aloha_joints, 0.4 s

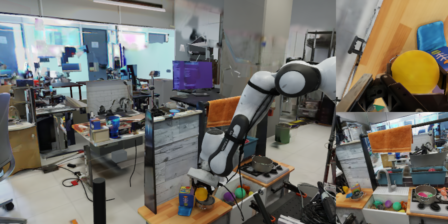R joints 28 46 -7 -114 6 170 79, 588 214 215, 18 2 -98, 85 49 16, 62. Camera -146 912 860, 80 -55 -23, -57 -82 0
[0.494, 0.811, -0.125, -1.995, 0.102, 2.970, 1.372, 0.69]

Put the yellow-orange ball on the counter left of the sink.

[0.729, 0.854, -0.261, -1.961, 0.069, 3.057, 1.465, 0.25]
